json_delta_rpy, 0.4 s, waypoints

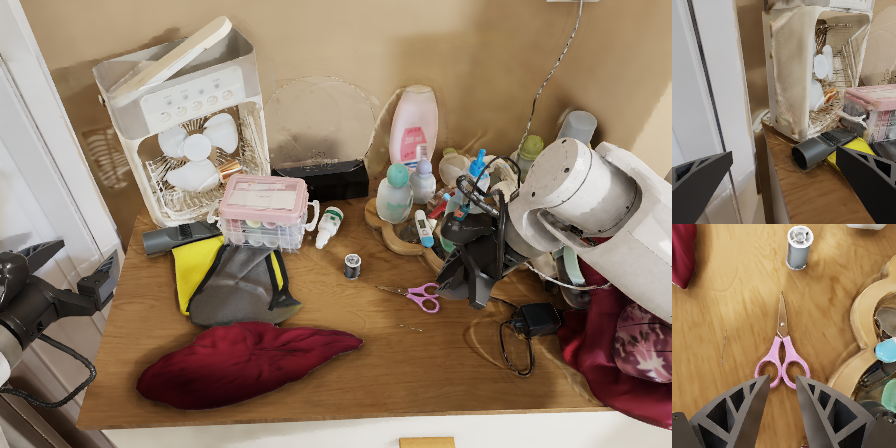R 439 -185 39, 11 44 -89, 97 -25 0, 21. L 461 313 100, 93 -24 -28, -25 -97 -1, 90. Camera 31 -14 661, 65 -2 -76, -2 -100 1

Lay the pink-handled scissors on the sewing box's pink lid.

{"right": {"position": {"x": 1.6, "y": 12.0, "z": -28.2}}}
